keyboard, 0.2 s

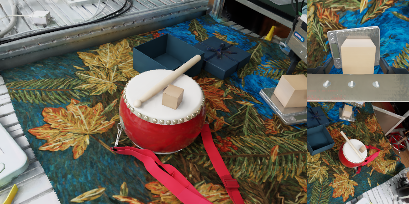R 387 367 503, 0 100 0, -15 0 99, 87. Camera 445, 4 67 74, 100 -6 0

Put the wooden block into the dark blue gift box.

> f2 w1
